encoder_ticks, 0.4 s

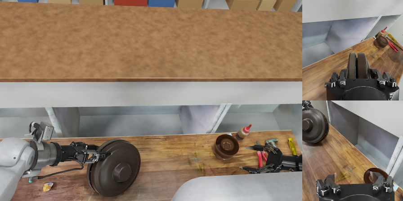R joints -103 40 43 109 18 -4 -46, 310 -240 180, 42 66 -62, 85 -53 2, 82. L joints 77 -25 -18 -93 -54 22 49, 355 255 181, 28 -76 -58, -64 -60 48, 52. Camera -9 203 996, 57 -12 -81, -8 -99 10
875,2503,2536,3284,2256,2004,1525,82,2925,1766,1848,987,1435,2295,2609,52

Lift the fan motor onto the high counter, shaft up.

1225,2471,2235,3307,2166,1907,1398,82,2926,1808,1871,886,1549,2231,2594,13
